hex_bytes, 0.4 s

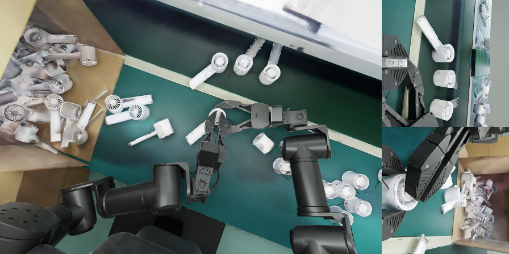R 82 727 89, -94 34 2, 2 0 100, 57. L 81 683 86, 20 50 84, 97 -2 -22, 13. Camera 758, -1 100 8, 100 1 0

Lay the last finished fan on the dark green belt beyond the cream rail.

800800800800800800D9594280573B8027F3801E27
